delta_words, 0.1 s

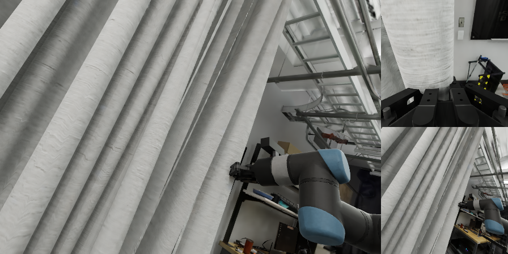R 106 -46 676, -62 35 70, 75 0 66, 7. Camera 471, -9 -20 98, 92 -40 0

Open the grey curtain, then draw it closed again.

R left 4 up 1 near 4 tipaway 0 close 7
